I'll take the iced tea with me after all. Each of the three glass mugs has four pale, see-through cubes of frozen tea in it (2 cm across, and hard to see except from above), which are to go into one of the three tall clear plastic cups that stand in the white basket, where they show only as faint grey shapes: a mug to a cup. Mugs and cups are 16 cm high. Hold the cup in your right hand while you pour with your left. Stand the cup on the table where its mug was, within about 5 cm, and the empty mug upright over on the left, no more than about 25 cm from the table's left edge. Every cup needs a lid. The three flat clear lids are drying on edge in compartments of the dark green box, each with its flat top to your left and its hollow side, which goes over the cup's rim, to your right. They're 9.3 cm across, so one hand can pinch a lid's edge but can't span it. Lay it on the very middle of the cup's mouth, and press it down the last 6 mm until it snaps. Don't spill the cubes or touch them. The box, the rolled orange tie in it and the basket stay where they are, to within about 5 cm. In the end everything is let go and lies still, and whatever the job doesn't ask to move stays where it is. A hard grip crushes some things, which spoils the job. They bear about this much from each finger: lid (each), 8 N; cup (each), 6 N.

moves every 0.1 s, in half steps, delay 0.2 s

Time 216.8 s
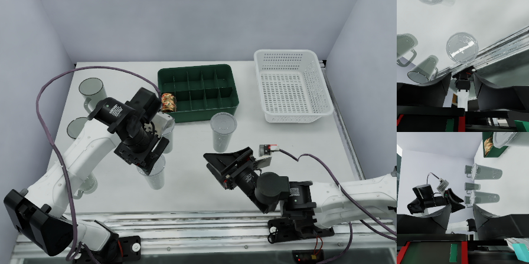C557 R511667339440507580514599501060 L464679338509598516585501448059

done
